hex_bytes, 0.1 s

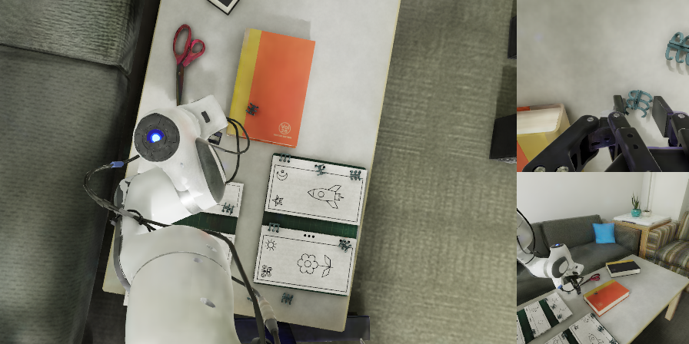R -94 946 143, 7 98 18, -95 0 32, 34. Camera 965, 5 100 5, 100 -5 0

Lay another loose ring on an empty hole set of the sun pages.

8038037CA7FF8047F9E94
